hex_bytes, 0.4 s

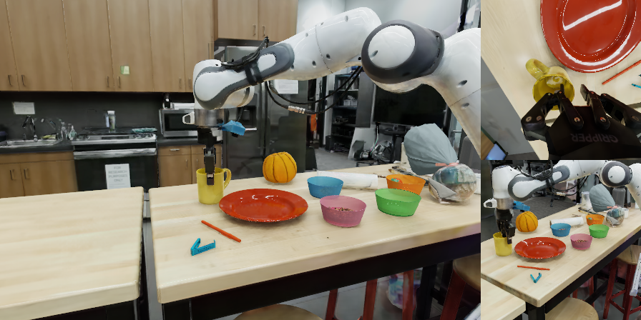R -92 252 850, 1 100 0, 7 0 -100, 45. Camera 337, 0 22 98, 100 1 0

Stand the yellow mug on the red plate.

81B8077FB80B80B7F9FD1
